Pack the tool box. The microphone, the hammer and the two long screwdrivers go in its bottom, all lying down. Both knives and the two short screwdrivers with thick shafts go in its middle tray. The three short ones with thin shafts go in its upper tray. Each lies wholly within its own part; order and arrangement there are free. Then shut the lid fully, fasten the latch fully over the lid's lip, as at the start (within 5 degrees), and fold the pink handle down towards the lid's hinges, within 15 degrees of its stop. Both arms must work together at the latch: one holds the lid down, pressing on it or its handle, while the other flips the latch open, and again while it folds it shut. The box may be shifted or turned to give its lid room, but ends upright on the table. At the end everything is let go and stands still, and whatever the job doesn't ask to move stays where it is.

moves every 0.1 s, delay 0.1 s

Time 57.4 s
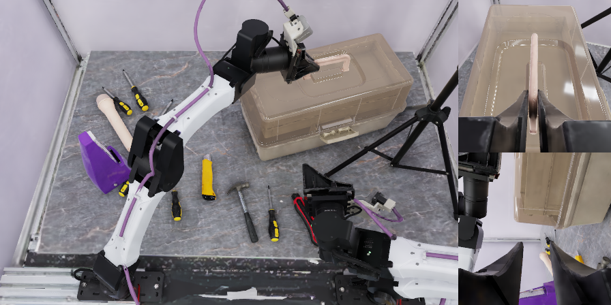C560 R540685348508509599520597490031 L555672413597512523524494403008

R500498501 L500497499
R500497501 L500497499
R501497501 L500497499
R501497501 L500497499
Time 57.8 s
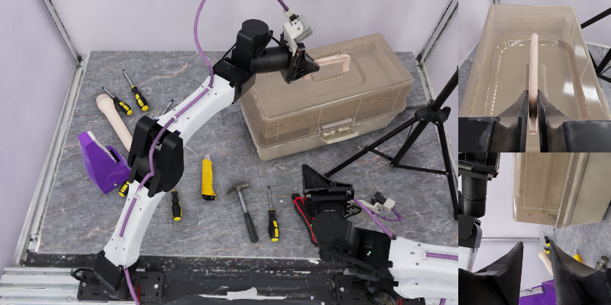C560 R540686348507509599520597489031 L555672413597512523524493403008

R500497501 L501497499
R500498501 L501497500
R500498500 L501497500
R500497500 L501497500
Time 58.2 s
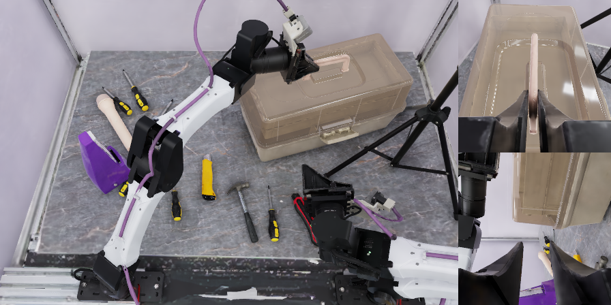C560 R540686348507509599520597489031 L555672413596512524525493403008

R499497500 L501497500
R500498500 L501497500
L501498500
L501497500
L501498500
L498498500501495499493
L495498500501490499493
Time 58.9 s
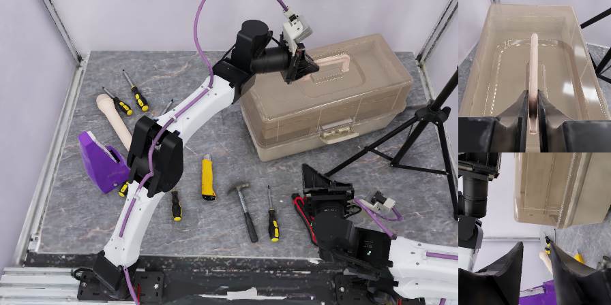C560 R540685348507509599520597490031 L555672413596512524525493403008

L492498500501486500493
L490498502500483500493
L488498506500481500493
L485498510500479500493
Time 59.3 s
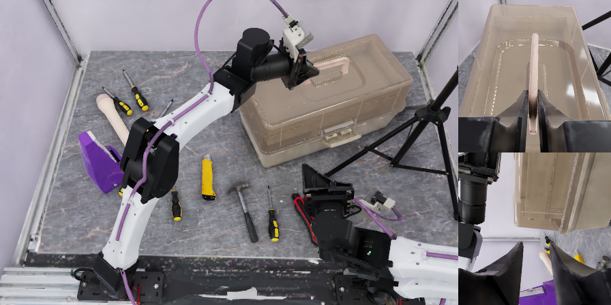C560 R540685348507509599520597490031 L554672409594512531532493406008

L483498514500477500493
L481498517501475499493
L480499518501474499493
L477498520502473500493
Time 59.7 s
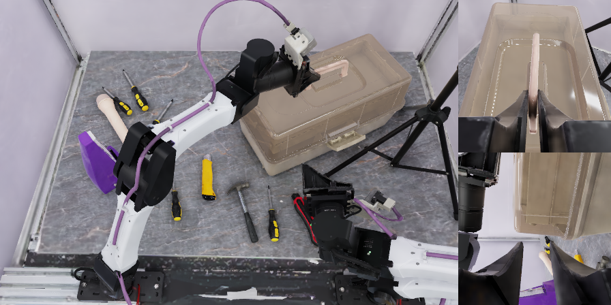C560 R540685348507509599520597490031 L554672406590512542543492410008

L476498522502472500493
L475499523502472500493
L473499524502471500493
L472499524502471500493
